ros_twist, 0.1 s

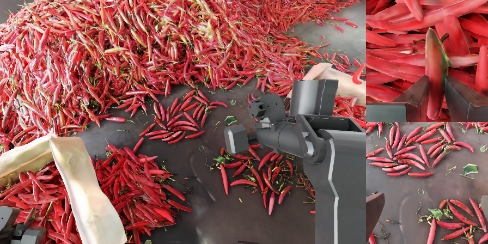R 287 -262 365, 67 -8 -74, -16 -99 -4, 86. L 390 408 159, 44 -9 -89, -54 -82 -18, 12. Camera 149 1 753, 50 -26 -83, -46 -89 0

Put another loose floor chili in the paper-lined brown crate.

right_twist: {linear: {x: 0.000, y: 0.000, z: 0.000}, angular: {x: 0.00, y: 0.00, z: 0.00}}
right_gripper: {position: 0.086}
left_twist: {linear: {x: 0.000, y: 0.002, z: 0.007}, angular: {x: 0.00, y: 0.00, z: 0.00}}
left_gripper: {position: 0.031}
